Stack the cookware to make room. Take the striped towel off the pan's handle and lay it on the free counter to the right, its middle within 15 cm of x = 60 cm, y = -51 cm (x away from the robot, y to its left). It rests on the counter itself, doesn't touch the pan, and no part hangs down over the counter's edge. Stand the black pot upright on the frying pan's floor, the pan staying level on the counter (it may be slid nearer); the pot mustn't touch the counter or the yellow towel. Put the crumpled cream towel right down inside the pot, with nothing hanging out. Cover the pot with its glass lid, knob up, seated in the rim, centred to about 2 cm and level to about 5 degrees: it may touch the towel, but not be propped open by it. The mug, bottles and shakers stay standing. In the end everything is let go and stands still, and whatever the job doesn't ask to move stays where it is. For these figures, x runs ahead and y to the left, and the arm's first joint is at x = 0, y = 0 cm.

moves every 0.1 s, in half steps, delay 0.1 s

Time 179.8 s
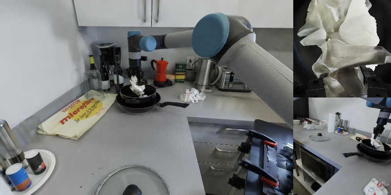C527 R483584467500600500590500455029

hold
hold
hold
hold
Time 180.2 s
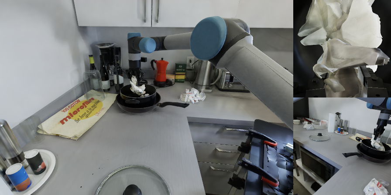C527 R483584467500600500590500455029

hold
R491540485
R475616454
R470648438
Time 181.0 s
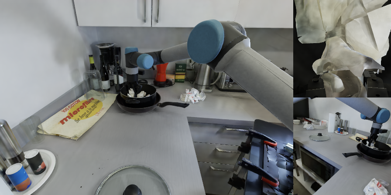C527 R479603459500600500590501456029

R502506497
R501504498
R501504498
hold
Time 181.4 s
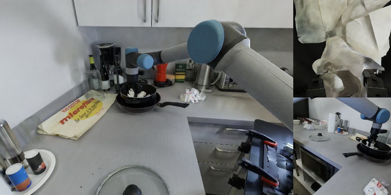C527 R479604459500600500590500455029

hold
hold
R500502500500500500533
R500502500500500500533
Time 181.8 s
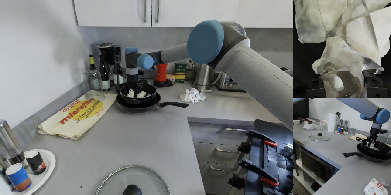C527 R479604459500600500590500455029

R500502500500500500533
R500500500500500500524
R500500500500500500511
hold
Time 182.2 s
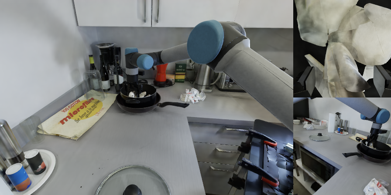C527 R479604459500600500590500455062

hold
hold
hold
hold
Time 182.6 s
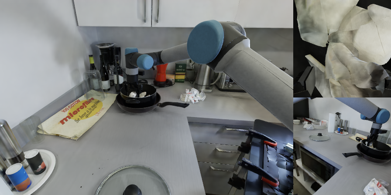C527 R479604459500600500590500455062

hold
hold
R500472500
R500444500
R499408494
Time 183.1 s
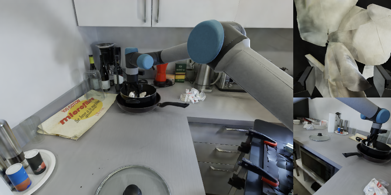C527 R479601459500600499590500455062

R499390492
R501384467502500501514
R500388449502500501514
R502406437502500501522
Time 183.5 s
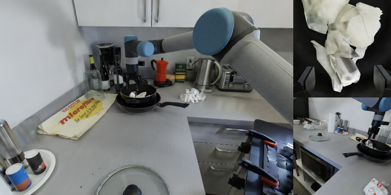C527 R480584454500600499589499455075

R501420444502500501510
R502454466502500501509
R498472486
R498490499
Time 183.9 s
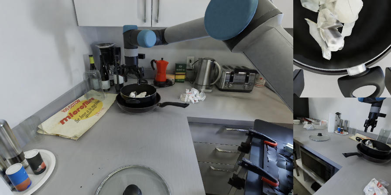C527 R480575447500600499589500455085

R497490500
R497490500
R497488500
R500492500
R500494500
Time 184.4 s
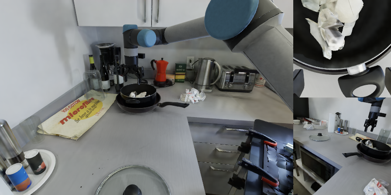C527 R480574447500600500589500455085

hold
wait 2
R494502488
R479510455
R459520404
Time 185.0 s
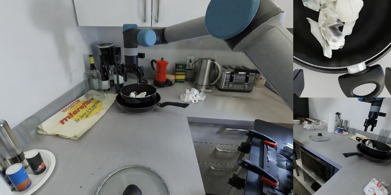C527 R479574444500600500589500455085

R446530349
R441540302
R448548264
R463552235
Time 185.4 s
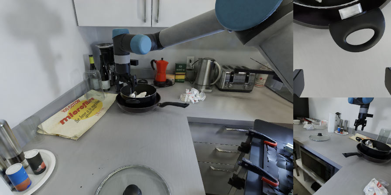C527 R469581412500600500589500455085

R488556217
R515556210
R542554214
R565550229
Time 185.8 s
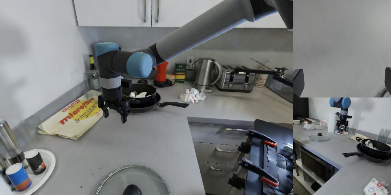C527 R470591360500600500589500455085

R584546257
R592540292
R588532332
R573524379
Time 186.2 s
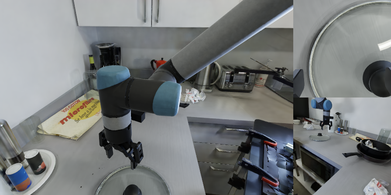C527 R487599318500600500589500455085

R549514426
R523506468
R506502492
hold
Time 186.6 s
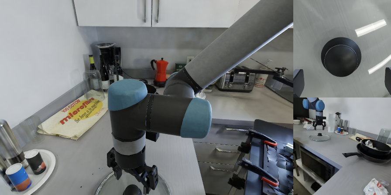C527 R491600311500600500589500455085

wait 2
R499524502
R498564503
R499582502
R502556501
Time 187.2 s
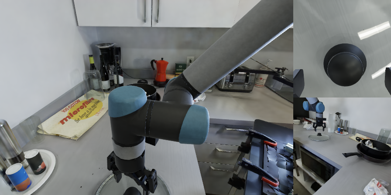C527 R491608312499600500589501455085

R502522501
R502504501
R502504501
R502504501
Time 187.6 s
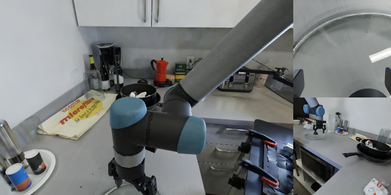C527 R491610312500600500589501455085

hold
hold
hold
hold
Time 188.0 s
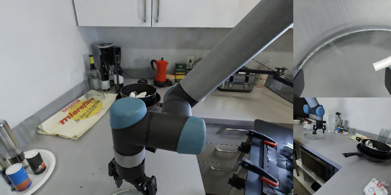C527 R491611312500600500589500455085

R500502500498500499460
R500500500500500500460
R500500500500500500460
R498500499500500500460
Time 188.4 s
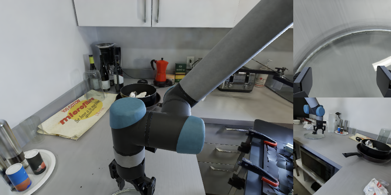C527 R491611312500600500589500455052

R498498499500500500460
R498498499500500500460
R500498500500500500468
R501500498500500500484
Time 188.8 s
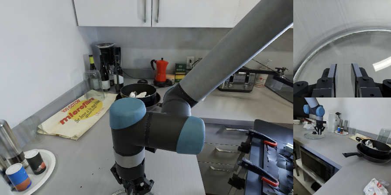C527 R491611312500600500589500455004

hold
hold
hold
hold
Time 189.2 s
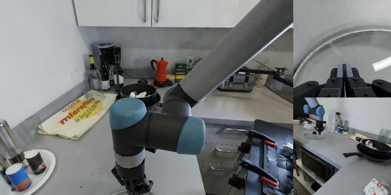C527 R491611312500600500589500455001

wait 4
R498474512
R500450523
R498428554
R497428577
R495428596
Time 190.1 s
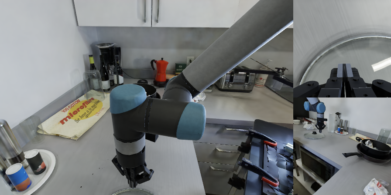C527 R491601319500600500589500455001

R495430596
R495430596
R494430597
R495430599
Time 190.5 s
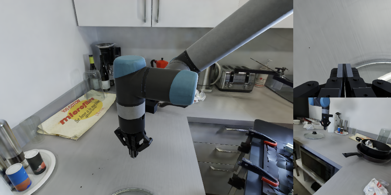C527 R491589336500600500589500455001

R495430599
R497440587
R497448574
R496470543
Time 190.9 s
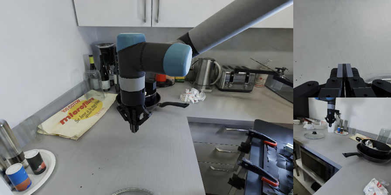C527 R491578351500600500589500455001

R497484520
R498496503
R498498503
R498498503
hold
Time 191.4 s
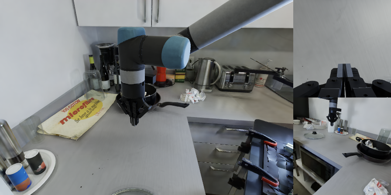C527 R490576354500600500589500455001

hold
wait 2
R501504493500500500533
R500506484500500500533
R502508478500500500532
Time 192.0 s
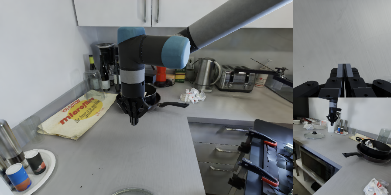C527 R490576353500600500589500455022

R501506486500500500519
R501506486498500499540
R501506486498500499534
R502508481500500500534
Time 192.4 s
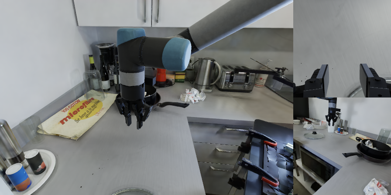C527 R490577351500600500589500455046

R501508483500500500522
R501508486500500500509
R503506487500500500517
R503506487500500500517
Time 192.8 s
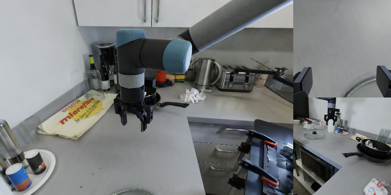C527 R490578349500600500590500455069

R503506487500500500516
R502506488
R502506488
R502506488
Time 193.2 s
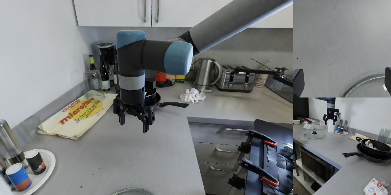C527 R490578347499600500590501455085

R504506488
R503506490
R503506490
R502504491
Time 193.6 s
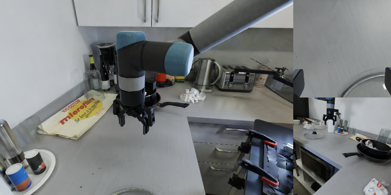C527 R490579346499600500590501455085

R502506491
R502506491
R503506490
R503506490
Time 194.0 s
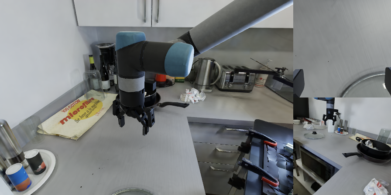C527 R490579345499600500590501455085

R503508490
R503506490
R505506491
R503506493
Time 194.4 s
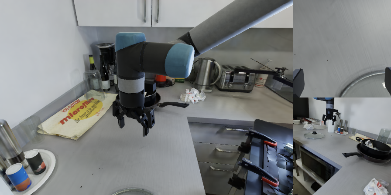C527 R490579344499600500590501455085

R504504495
R502504494
R504504495
R502504497
hold
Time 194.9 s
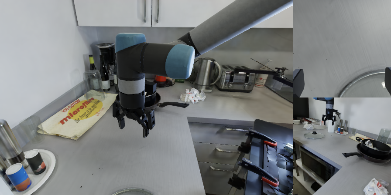C527 R490580344500600500590500455085

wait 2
R495512468
R485544388
R482580289
R498604227
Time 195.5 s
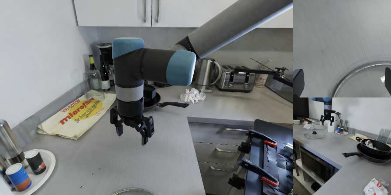C527 R488586327499600500589501455085

R506572313
R522562341
R521544391
R518536407
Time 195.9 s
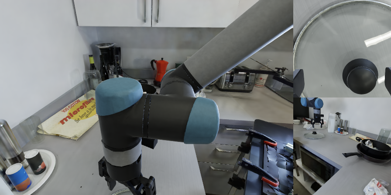C527 R491599293499600500590501455085

R506512474
hold
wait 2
R500524500
R500564500
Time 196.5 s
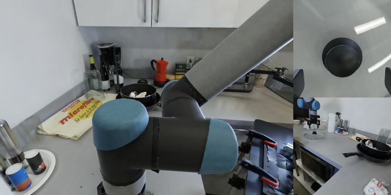C527 R491602289499600500590501455085

R500582500
R501556498
R500518500
hold
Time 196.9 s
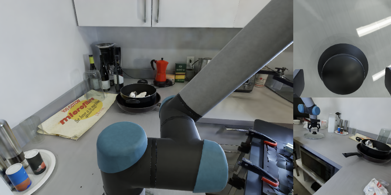C527 R491611289500600500589500455085

hold
hold
R502500501500500500460
R502500501500500500460
R500500500500500500460
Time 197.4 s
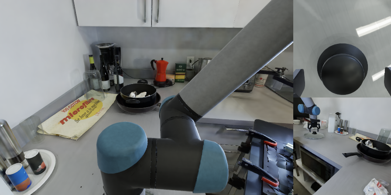C527 R491611289500600500589500455068

R499498502500500500460
R500498500500500500460
R500500500500500500460
R500500500500500500460
